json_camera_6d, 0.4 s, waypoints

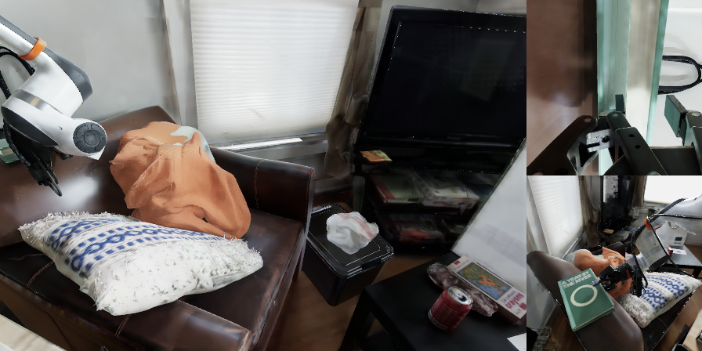R -648 -119 769, -79 -11 60, -19 -89 -41, 42. Camera 861, 5 -86 -50
{"arm": {"position": [-0.648, -0.119, 0.769], "rotation": [-0.585, 0.439, -0.682, -0.188, -0.891, -0.413], "gripper": 0.042}}

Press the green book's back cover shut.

{"arm": {"position": [-0.638, -0.118, 0.759], "rotation": [-0.573, 0.425, -0.701, -0.336, -0.902, -0.271], "gripper": 0.043}}
